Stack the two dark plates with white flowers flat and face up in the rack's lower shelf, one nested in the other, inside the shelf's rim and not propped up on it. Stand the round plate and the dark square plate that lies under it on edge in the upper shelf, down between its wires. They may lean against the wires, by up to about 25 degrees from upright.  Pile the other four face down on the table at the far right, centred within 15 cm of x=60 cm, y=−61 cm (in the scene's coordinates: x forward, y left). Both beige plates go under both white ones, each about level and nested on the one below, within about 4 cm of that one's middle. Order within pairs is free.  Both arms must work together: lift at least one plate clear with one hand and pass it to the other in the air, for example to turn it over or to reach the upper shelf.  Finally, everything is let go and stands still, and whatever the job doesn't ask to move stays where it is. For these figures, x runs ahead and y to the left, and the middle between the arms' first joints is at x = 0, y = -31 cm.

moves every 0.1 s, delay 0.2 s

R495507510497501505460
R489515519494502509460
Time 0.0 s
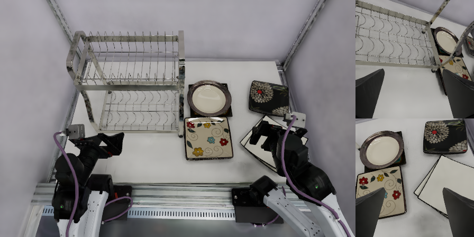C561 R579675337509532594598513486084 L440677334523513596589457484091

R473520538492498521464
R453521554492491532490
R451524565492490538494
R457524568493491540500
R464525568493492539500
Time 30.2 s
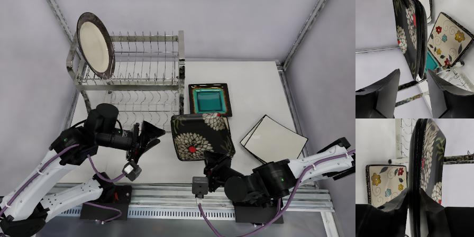C561 R519671311427536558502416554015 L487661320590543496458587475043

R500494503503501501490
R500497501
hold
R500502499
R500503499
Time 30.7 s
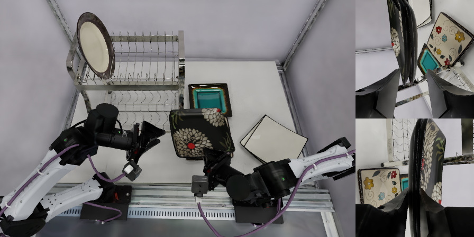C561 R519668312428532561504414551015 L487661320590543496458587475043

R500503499
R500503499
R500503499
R500503499
R500503499
R500503499
R500503499 L499500501501500500528
R500503499 L499500501501500500528
R500503499 L499500501501500500520
R500503499
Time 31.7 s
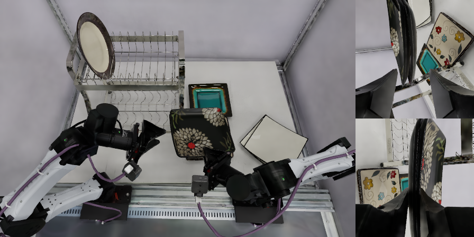C561 R519668312428532561505414551015 L487661320590543496458587475070

R500503499
R500503499
R500503499
R499503499 L510504503501504499500
R499503499 L519509506501508498500
R500503499 L531514508500509497500
R500503499 L539517508500509497500
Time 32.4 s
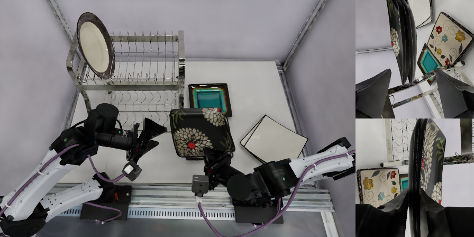C561 R519668312427532561505414551015 L489662321590543494457587477070

R500503499 L541514506501507496500
R500503499 L541508503502504495500
R500502500 L528501505502501495500
L516496506501498496500
L506492506501497496500
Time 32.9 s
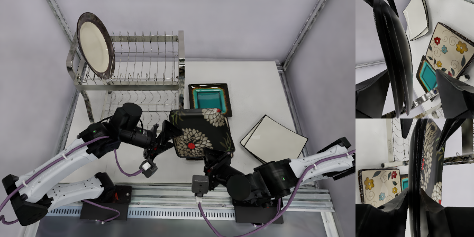C561 R519669312427533560504415552015 L503671322589543485455587480070

L503494505500497498500
L502497503
L501498502
L501498502
L501499502
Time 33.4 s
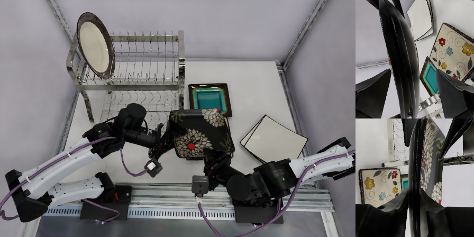C561 R519669312427533560504415552015 L504670323590541487457588480070

L500499501
hold
hold
hold
L500500499500500500460
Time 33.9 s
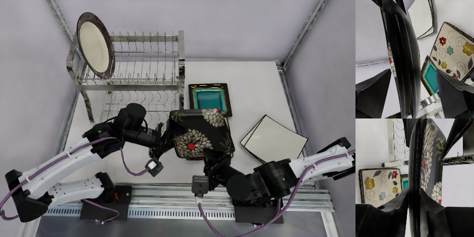C561 R519669312427533560504415552015 L504669324590541488457588479070

L500500499500500500460
L500500500500500500460
L500499500500500500468
L500499500500500500473
L500498500501501499481
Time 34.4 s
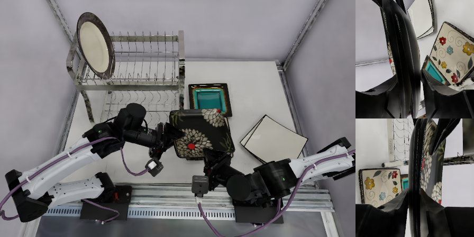C561 R519669312427533560503414552016 L504670324590541488457587478021

L501498500501501499481
L501498500501501499481
L501498499
L501498499
L501498499
L501498499
L501498499
L501498499
L501498499
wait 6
R500500500500500500540
R500500500500500500540
R500500500500500500537 L500498500501501499484
R500505497498499498505 L501491501504500497484
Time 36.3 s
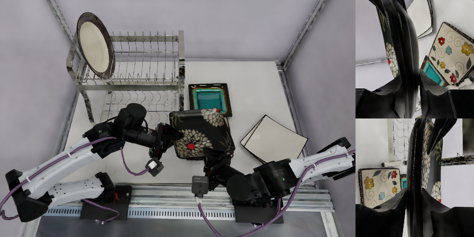C561 R519667313427531562506414550053 L504672323589543487455586475017

R500505497 L501489501505500496484
R500506498 L501489501505501496490
R501505498 L501489502505500496490
R501504498 L501489502505500496490
R514502492499503497500 L501489501504500496490
R527498487500508496500 L501489502504500496490
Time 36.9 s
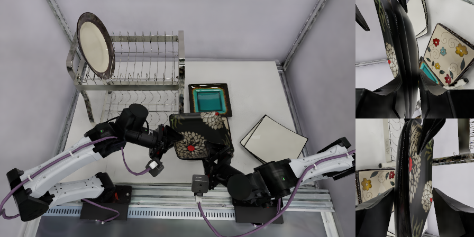C561 R519667313427531562506414550058 L504672323589544486454585475017

R527491473500505496500 L501490502503500497490
R523490465500503494500 L502490502503500497490
R516492472487500494500 L486492501501493500490
R513494481474497494500 L470493501499486504490
R516489508463500498500 L450488499499478505490
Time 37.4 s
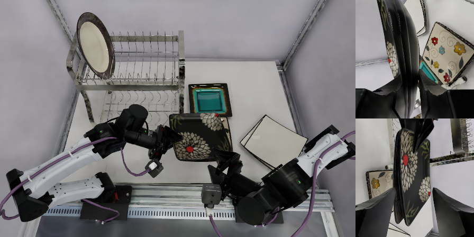C561 R522656298424533556509420559058 L501674323588546489452584475017

R516485519456500501500 L437485496499473505490
R513492532457503504500 L434482500499470504490
R506501535460502505500 L436479507500469503490
R501519540464502505500 L448481521500468503490
R496527542465501508500 L458480532502468502490
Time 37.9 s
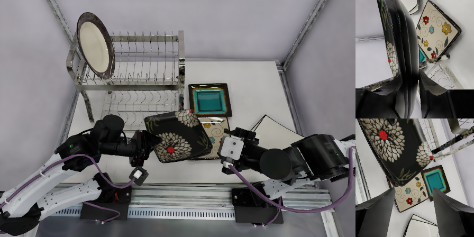C561 R532643316429543556538456581058 L481671320585552510454582466017

R496532547466501511500 L463483542503466501490
R498535555466502514500 L464486546504465501490
R499540557467500516500 L462485546506464500490
R498542553469496519500 L461484545508463498490
R499545549472495521500 L465485550510463496490
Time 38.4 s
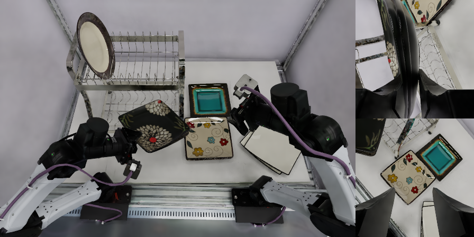C561 R545651346444556562570492571058 L465673331570559540463578450017

R504546548474497523500 L469489557512461495490
R505550546475498524500 L478497568512460495490
R506552545475498524500 L485501577513459495490
R505553542476499526500 L489502582514459494490
R505555541475500527500 L491502586515458493490
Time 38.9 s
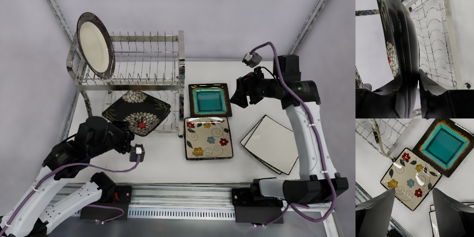C561 R554667369441561553576521561058 L457678343552559562478580444017

R506555539476502528500 L489503583516459493490
R506554537476503529500 L486502578518459494490
R506552537476504530500 L485503567516464496490
R506548537477505531500 L485507557513468499490
R506545537478506532500 L484497540512475499490
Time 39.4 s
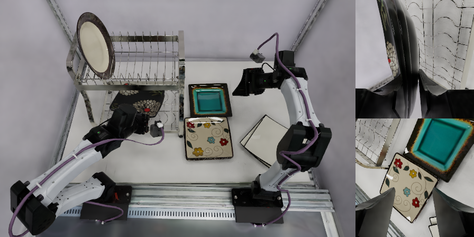C561 R564694391433561542574554539058 L459696369526561575492578438017

R506545535478507533500 L482488527512479499490
R505545532478507533500 L481479517512482498490
R504545529478507533500 L480475515513483498490
R502542520480506531500 L480477514512483499490
R500540512481505528500 L479479513511484499490
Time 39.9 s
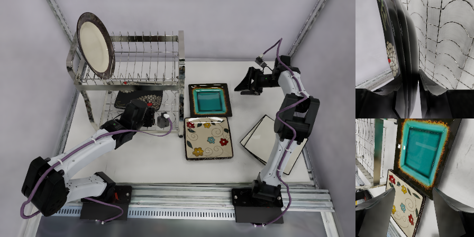C561 R572714408426555539564575516058 L460699374521561577496579439017

R495521501486502523500 L480481511510484500490
R492504495491500519500 L481483509508486501490
R489491490495499517500 L484486507507489502490
R488486489496498516500 L488487507506492502490
R489488489496498515500 L492488506505494502490
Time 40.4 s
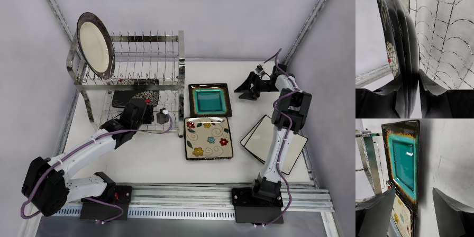C561 R574727414422550537555584502058 L457697376514556581503582443017

R489489487496498514500 L495489505505496501490
R490490488496498513500 L498490505504497500490
R491492488496498512500 L501491504503499499490
R492494490497498510500 L503493504
R493495492498498507500 L504494503
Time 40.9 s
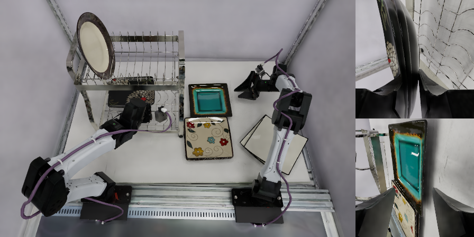C561 R573725413418545536548587501058 L454695377509555583504583445017

R495497496499499505500 L504495503
R497498498 L503496502
L503497502
L502498502
L502498502
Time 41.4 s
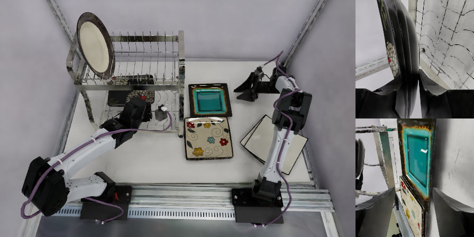C561 R571724411415540534543590499058 L455694377509554584505584446017

R501501502 L502498501
R501501502 L502498501
R501501502 L502498501
L502498501
L502498501
L502498501
L502498501
L502498501
L502498501
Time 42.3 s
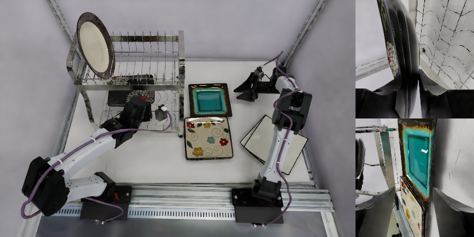C561 R572724411415540535543590500058 L455694377509554584505584446017

R499514499500500498482 L502507502
R498527498500499498482 L502516503499501499490
R497540499501500497487 L502524504498500499490
R498548502501500496500 L501534503496500500490
R495539502501501496500 L500542501494500500490
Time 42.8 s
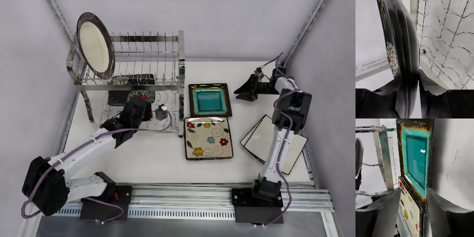C561 R572727411415540535543590501041 L456694378510553584506584447017

R491525504500501497500 L499546498493501500490
R482512504 L498547497493501500490
R475504506 L498544497494500499490
R470502503 L499542497494500499490
R469502501501501497500 L499541498495500498490
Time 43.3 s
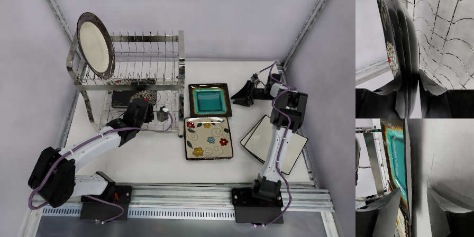C561 R568737411416540535543590500040 L456705380510558581505581442017

R471502501501501496500 L499541497495500498490
R475502503502501495500 L498542496495499498490
R475503502502501495500 L497533494495499499490
R474504498501500495500 L497525493496499499490
R480504498500500495500 L496519491496499499490
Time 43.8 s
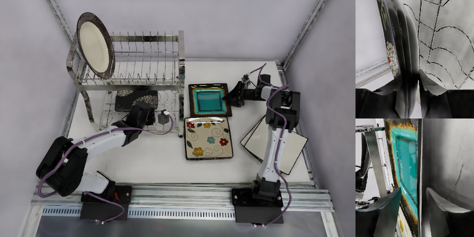C561 R556737410415539534542591500039 L457715382511560579506579439017

R488503500500501495500 L495520489496499500490
R494504501500501495500 L495520489496499500490
R496504500500501496500 L494520489496499500490
R496504500501501496500 L495519489495500501490
R496503500501501495500 L495518490495500501490
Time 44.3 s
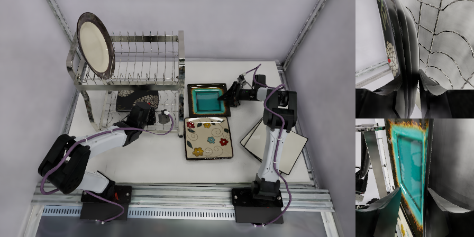C561 R553737409415540534542591499039 L457715383512559580507580441017

R496504500501500496500 L495516490494500502490
R496503500500500497500 L495516490494500502490
R497503500 L495515491493500503490
R499503500 L495514491493500503490
R500502499 L496513491493500502490
